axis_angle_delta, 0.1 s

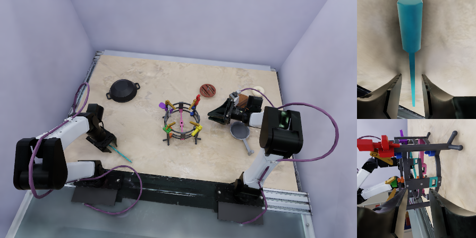R 333 -163 94, 28 94 -22, 3 -23 -97, 33. L 149 292 13, 2 0 -100, 87 -49 1, 31. Camera -118 -37 864, 47 3 -88, 10 -99 2

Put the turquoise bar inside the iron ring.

right position: 0.0 0.0 0.0; gripper: 3.3
left position: 0.2 0.1 -0.1; rotation: 0.53 -0.78 0.34 0.6; gripper: 2.7
